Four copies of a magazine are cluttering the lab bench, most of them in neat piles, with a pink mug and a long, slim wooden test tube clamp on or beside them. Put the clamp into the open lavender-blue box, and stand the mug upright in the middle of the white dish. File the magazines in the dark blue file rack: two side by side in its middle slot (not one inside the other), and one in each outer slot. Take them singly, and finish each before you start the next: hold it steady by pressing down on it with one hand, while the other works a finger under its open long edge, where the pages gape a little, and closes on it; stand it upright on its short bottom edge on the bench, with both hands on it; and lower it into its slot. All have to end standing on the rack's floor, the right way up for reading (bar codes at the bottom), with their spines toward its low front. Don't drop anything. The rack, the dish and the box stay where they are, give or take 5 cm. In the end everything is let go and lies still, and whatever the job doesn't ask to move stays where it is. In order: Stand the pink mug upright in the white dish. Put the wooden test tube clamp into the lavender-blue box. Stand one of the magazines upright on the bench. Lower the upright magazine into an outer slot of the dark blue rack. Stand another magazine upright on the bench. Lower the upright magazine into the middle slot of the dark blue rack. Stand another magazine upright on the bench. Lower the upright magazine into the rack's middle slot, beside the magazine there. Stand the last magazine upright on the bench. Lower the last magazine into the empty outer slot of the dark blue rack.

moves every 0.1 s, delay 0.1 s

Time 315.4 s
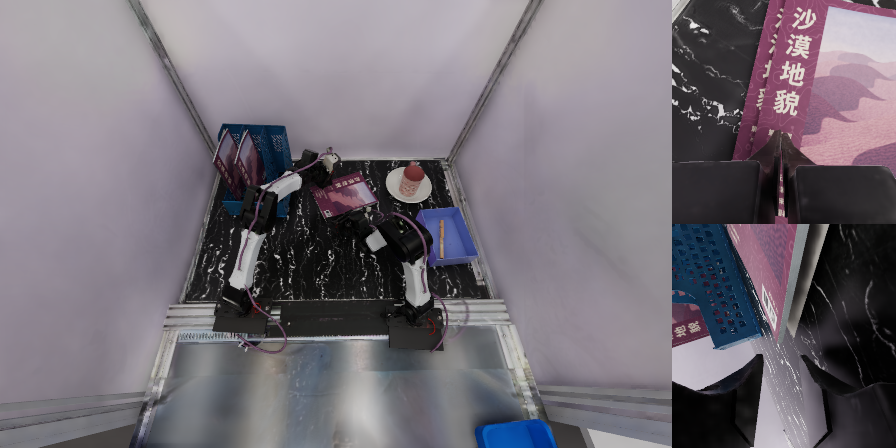C560 R489738391446546571527589463032 L493732440566559547558500419000

R497494507 L499495502
R497494507 L499495502
R496494507 L499495502
R497495506 L499495502
R498497504 L499495502
L499495502
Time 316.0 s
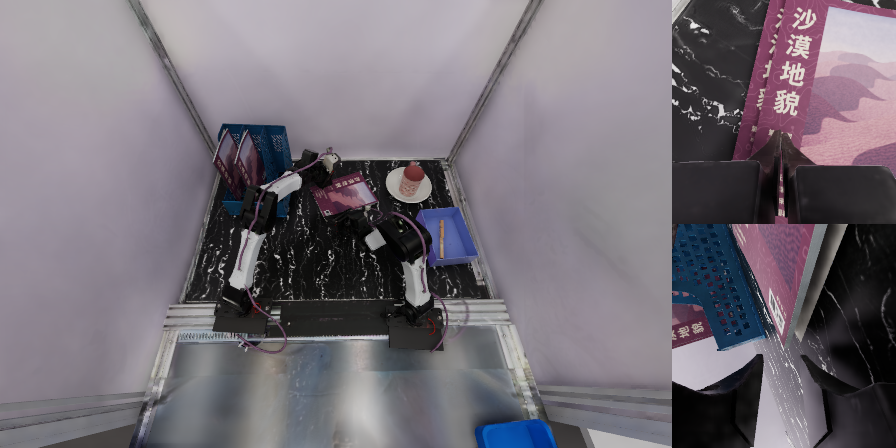C560 R488737392446545571527589464032 L493731440566559547558500419000

L499497502
hold
hold
hold
hold
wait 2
